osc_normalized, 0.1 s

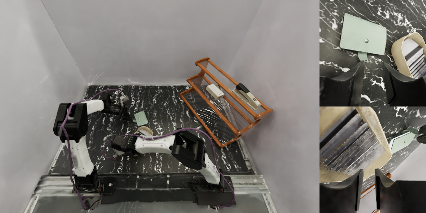R 240 88 63, 59 10 -80, 70 42 57, 21. L 385 159 58, 14 -86 -48, -78 -40 48, 32. Camera -110 -20 812, 62 -2 -79, -1 -100 1

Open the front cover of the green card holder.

[0.000, 0.000, 0.000, 0.000, 0.000, 0.000, 0.53, -0.012, -0.004, -0.003, 0.000, 0.085, 0.056, 0.43]
